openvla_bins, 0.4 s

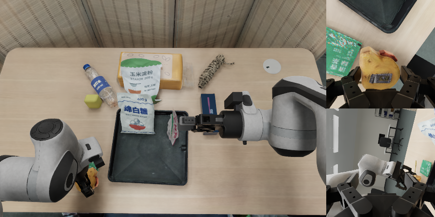R 48 42 635, -100 -1 1, 1 23 97, 85. L -256 244 784, 1 61 79, 52 68 -52, 70. Camera 884, 0 -39 -92

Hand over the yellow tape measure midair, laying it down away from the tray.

128 128 128 128 128 128 255 161 61 89 141 191 158 91
